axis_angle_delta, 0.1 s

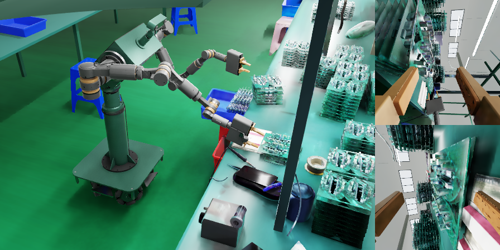R 970 -234 69, 97 -7 -24, -24 2 -97, 72. L 760 361 153, 94 -34 -6, 4 -7 100, 37. Base. Camera 1190 -1689 1099, -31 77 -55, 93 37 0

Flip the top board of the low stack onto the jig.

right position: 0.4 -0.1 -0.1; rotation: -0.99 -0.13 -0.11 0.1
left position: 0.0 0.0 0.0; rotation: 0.09 -0.35 0.93 0.1
base: 0.0 0.0 0.0
